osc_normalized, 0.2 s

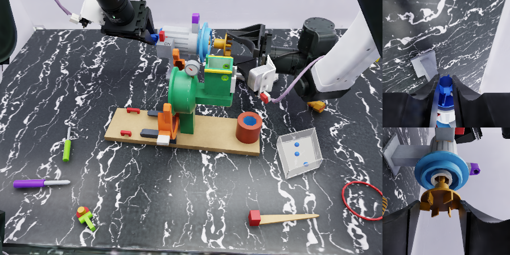R 494 -58 105, 15 99 -1, -1 1 100, 57. L 529 145 108, 50 -7 -86, 85 -12 50, 18. Camera -104 -8 483, 67 5 -74, 6 -100 -2

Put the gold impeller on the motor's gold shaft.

[0.004, 0.022, -0.001, 0.000, 0.000, 0.000, 0.64, 0.000, 0.000, 0.000, 0.000, 0.000, 0.000, 1.00]
